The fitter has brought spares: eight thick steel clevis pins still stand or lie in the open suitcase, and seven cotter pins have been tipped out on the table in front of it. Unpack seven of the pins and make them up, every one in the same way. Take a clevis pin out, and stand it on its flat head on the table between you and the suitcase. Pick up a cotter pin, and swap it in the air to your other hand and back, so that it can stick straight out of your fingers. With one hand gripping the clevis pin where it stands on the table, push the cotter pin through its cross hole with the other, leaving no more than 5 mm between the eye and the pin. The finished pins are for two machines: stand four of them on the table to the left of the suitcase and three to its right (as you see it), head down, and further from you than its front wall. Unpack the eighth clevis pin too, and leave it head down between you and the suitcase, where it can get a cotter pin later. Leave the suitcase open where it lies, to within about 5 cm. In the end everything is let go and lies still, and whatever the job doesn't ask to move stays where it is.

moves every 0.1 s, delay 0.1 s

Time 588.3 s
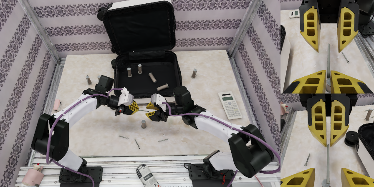C557 R497702356407534514515499599029 L488701357590540485484498401003

R517525495498492495522 L487505500500495497498
R512534491497491494511 L478513498500491495498
R507543489495490493500 L473519499500488494498
R503544489494491493500 L476526500501486492498
R503542489494492493500 L481528503502486491498
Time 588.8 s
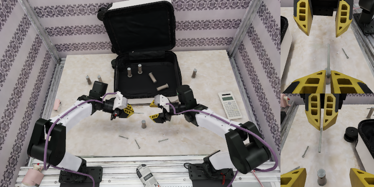C557 R501707357407536510508495600050 L481706355592537492493496400003

R503536489495494494500 L486528505503486491498
R503532489495494495500 L489524508505486491498
R503527489494496496500 L494511510507490492498
R503526489494496496500 L495508511506491493498
R503525489494496496500 L494511510505491494498
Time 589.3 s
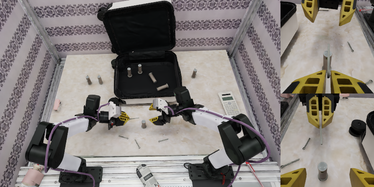C557 R500714357408540505503494600050 L476717354595530505507496400003

R503524489494497496500 L494514506502493496498
R503525489493497496500 L494515504501493497498
R503525489493497496500 L494512505502493497498
R504524490493497496500 L494511503501494498498
R503524490494497497500 L493513503500494499498
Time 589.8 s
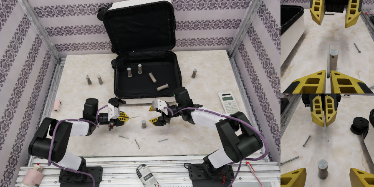C557 R500716357409541504501494600050 L475720355596524511512499401003

R503523489494497497500 L494511503500494499498
R503522489494497497500 L494512502500494499498
R503520490494497497500 L494513501499494499498
R503518490494497498500 L493513502499493499498
R503517490494498498500 L493514502499493499498
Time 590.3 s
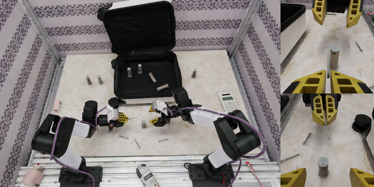C557 R500718357409542502500494600050 L474722355597522514514499401003

R503517490494498498500 L493514502499492499498
R503516490494498498500 L494511502500493500498
R503515491495498498500 L494507503501494500498
R503511491496499498500 L494505504501494501498
R502507493497499498500 L494507503500494501498
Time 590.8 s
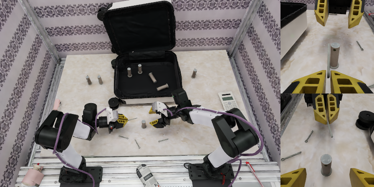C557 R500721356410543500499497600050 L473724355597520515516499401003

R502504496 L495508502499494501498
R502502498 L495508502499494501498
R501502498 L496507503498495501498
L497503504500496501498
L498501503
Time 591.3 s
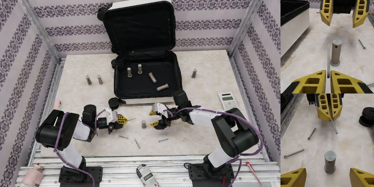C557 R501722354410544498498499600050 L472726355596521519520498402003

hold
hold
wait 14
R495505502 L501502499499502500498
R491511503 L502503498
R487516504 L502504498499504500498
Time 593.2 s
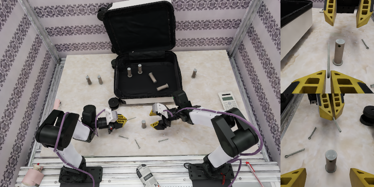C557 R501723354410544498498500600050 L472726356595522521522498402003

R485516504 L503504497500506500498
R485512505503501501500 L504504497501507500498
R487510506503502501500 L505502499501507500498
R489509505503502501500 L506500501502507500498
R491508505503503501500 L506499502502506499498
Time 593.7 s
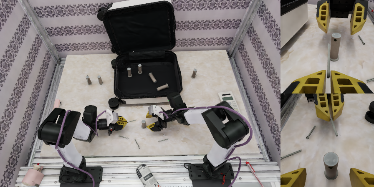C557 R496729354410544496496502600050 L472729354596523517518496402003

R492507504503502500500 L506500500502506499498
R492508503502502500500 L507500499502506499498
R492509501 L508497500503506499498
R492508502 L509496501503506499498
R494505502502502500500 L509496501502505499498
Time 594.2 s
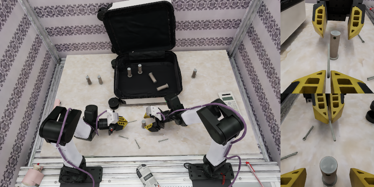C557 R494732355410543496496501600050 L472730355596524514516496401003

R496503503502502500500 L510497500502505499498
R497502503502502500500 L509497500501504499498
R498503502502502499500 L509496501502504499498
R498503502 L508495502502503499498
R498503501 L508494503502503499498
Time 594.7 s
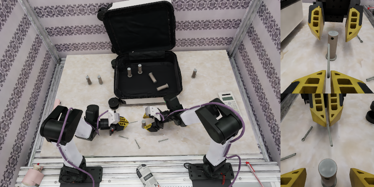C557 R493732355410543497497501600050 L474731354596524512514496401003

R499503501501502500460 L507494504502503499498
R500503500501501500460 L507494504503502499498
R501503500500501500469 L506495504502502499498
R501502500500501499481 L506495503502502499498
R501502500500501499481 L505496504
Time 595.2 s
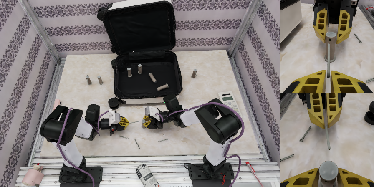C557 R492732355410543498498499600020 L475730354597524511512497401003

R501502500500501499481 L503497503
R501505500500500498490
R501508500500500496490
R501508500500500496490
R501508500499501496490
R501508500499500496490
R501508500499500496490
R501508500499500496490
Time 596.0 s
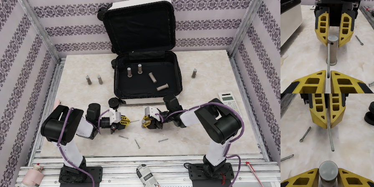C557 R492732355410543498498499600020 L476729355597523511512498401003

R501508500499500496490
R501508500499501496490
R501508500498501497490
R501508500498501497490
R502508500498501497490
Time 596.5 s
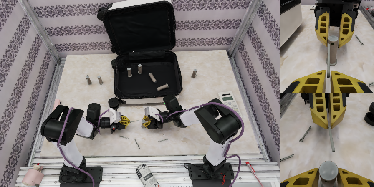C557 R492732355410543498497498600020 L476729355597523511512498401003

R502508500498501496490
R502508500498501496490 L502501498
R502508500498501496490 L503502497
R502508500498501496490 L505502497
R502508500498501496490 L504501498
R502508500498501496490 L503501499
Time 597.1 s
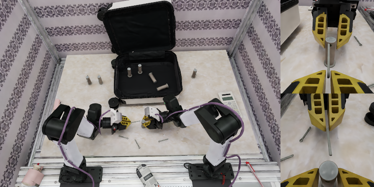C557 R492732355410543498497498600020 L477730354597522509510498400003

R502508500498501496490 L501502500
R502508500498501496490 L499503501
R502508500498501496490 L498504501500497501498
R502508500498501496490 L498504501500497501498
R502508500498501496490 L498504501499497502498
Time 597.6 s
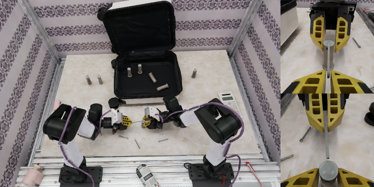C557 R492732355410543498497498600020 L478729354597521508509499400003

R502508500498501496490 L497504500499497502498
R502508500498501496490 L498503499
R502508500498501496490 L498503498
R502508500498501496490 L499501498
R502508500498501496490
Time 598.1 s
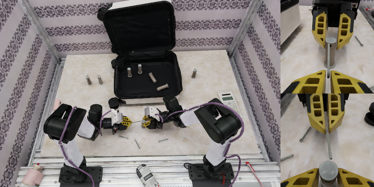C557 R492732355410543498497498600020 L478730354597523511511498401003

R502508500498501496490
R502508500498501496490
R502508500498501496490
R502508500498501496490
R502508500498501496490
R502508500498501496490
R502508500498501496490
R502508500498501496490 L501500499
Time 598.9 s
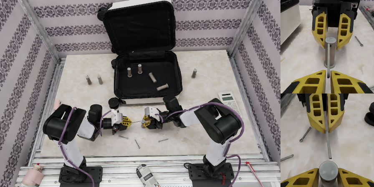C557 R492732355410543498497498600020 L478730354597523511512498401003

R502508500498501496490 L503501500498500499498
R502508500498501496490 L505501500
R502508500498501496490 L505501501
R502508500498501496490 L505502502
R502508500498501496490 L504503502
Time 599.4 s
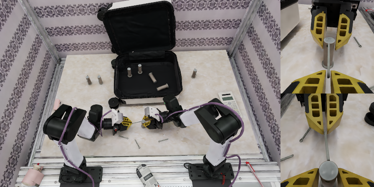C557 R492732355410543498497498600020 L478730353597523511512495401003

R502508500498501496490 L504504501
R502508500498501496490 L503505501
R502508500498501496490 L503506500
R502508500498501496490 L503506499
R502508500498501496490 L503506497
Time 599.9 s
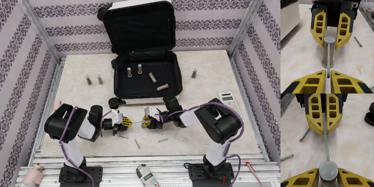C557 R492732355410543498497498600020 L478731353597523511513495401003

R502508500498501496490 L504505496
R502508500498501496490 L505505494
R502508500498501496490 L506505492
R502508500498501496490 L507504492
R502508500498501496490 L507504492
